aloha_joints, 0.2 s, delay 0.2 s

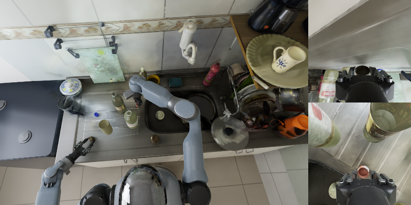R joints -139 -88 96 56 30 -16 -72, 579 61 172, 1 8 -100, 86 51 4, 35. L joints 130 -43 -80 -114 130 -1 -42, 333 383 173, 75 -51 -42, 56 83 1, 43. Camera 70 -37 1266, 43 -2 -90, -7 -100 -1
[2.271, -0.747, -1.405, -1.983, 2.272, -0.015, -0.740, 0.42, -2.419, -1.528, 1.679, 0.976, 0.531, -0.272, -1.248, 0.34]

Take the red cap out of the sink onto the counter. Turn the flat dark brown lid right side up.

[2.278, -0.742, -1.397, -1.981, 2.269, -0.006, -0.733, 0.30, -2.425, -1.528, 1.677, 0.975, 0.529, -0.272, -1.242, 0.22]
